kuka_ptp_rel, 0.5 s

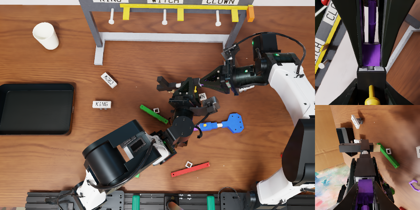R joints 2 101 73 -51 -60 17, 341 -94 172, 6 87 -49, -13 -48 -87, 13. L joints -56 115 39 75 -42 59, 349 -56 149, 97 -23 0, -12 -48 -87, 23. Camera 10 43 892, 34 1 -94, 1 -100 0

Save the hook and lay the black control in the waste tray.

R: PTP_REL {A1 0.00, A2 -0.10, A3 -0.16, A4 0.04, A5 -0.04, A6 0.02}
R: GRIP(0.0)
L: PTP_REL {A1 -0.45, A2 -0.38, A3 0.33, A4 -1.03, A5 -0.53, A6 -0.47}
L: GRIP(6.5)
